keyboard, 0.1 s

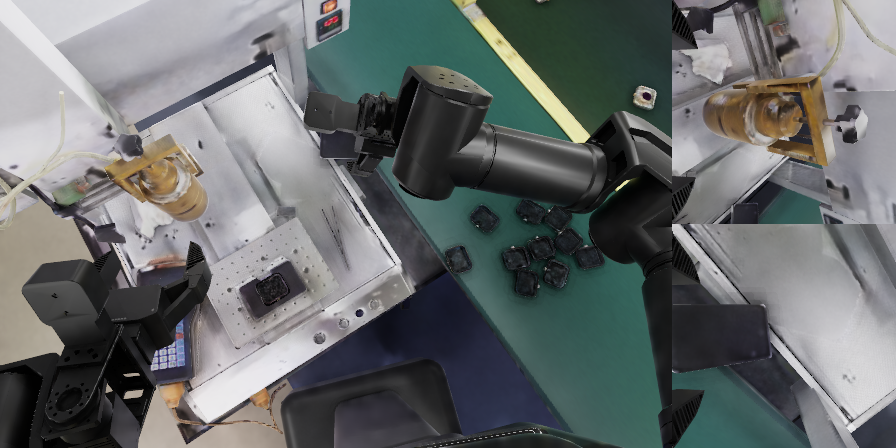R 38 714 343, -24 93 30, 14 -27 95, 82. L -227 543 113, -7 59 81, 99 -2 11, 94. Camera 754, 0 97 25, 100 0 0

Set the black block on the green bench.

R> a2 f1 s1 l1
